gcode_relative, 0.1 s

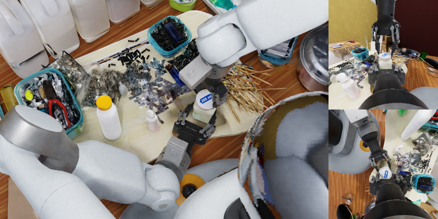R 368 -135 112, 0 0 -100, 96 28 0, 56. L 365 -131 60, 57 -73 -37, -79 -62 0, 59. Camera -34 177 1230, 35 -16 -92, -43 -90 0

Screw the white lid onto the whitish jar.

T1 G91 G1 X-0.3 Y-0.9 Z1.5 A-0.3 B0.0 C-1.0 S15.7
T2 G91 G1 X-0.7 Y-0.9 Z0.4 A0.0 B0.0 C0.0 S18.3
